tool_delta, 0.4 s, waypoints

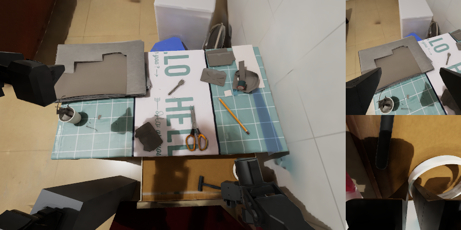R 262 590 -58, 33 93 14, -3 -14 99, 3. L -261 247 188, 20 66 73, 96 2 -28, 86. Camera 519, 0 95 32, 100 0 0

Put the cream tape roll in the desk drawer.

R500499501500500500516 L500500500500500500500
